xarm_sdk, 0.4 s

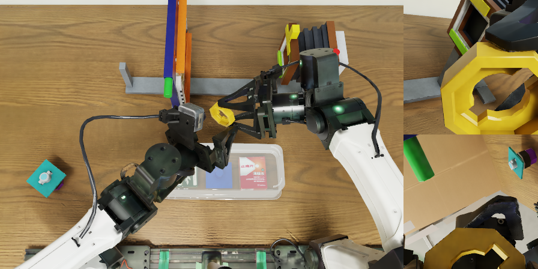R 280 -24 277, 4 95 -30, -38 -26 -89, 50. L 265 -4 255, 74 -63 -23, -50 -75 43, 75. Camera 22 31 890, 33 -1 -94, 0 -100 1
right.set_servo_cartesian([280.4, -24.4, 277.1, -108.5, 20.7, -9.1])
right.set_gripper_position(445)
left.set_servo_cartesian([264.6, -4.0, 254.9, 118.5, -60.7, 24.5])
left.set_gripper_position(670)

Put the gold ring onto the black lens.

right.set_servo_cartesian([279.4, -22.6, 277.9, -108.2, 20.7, -8.4])
right.set_gripper_position(337)
left.set_servo_cartesian([267.6, -6.8, 271.9, 113.5, -61.7, 28.8])
left.set_gripper_position(660)
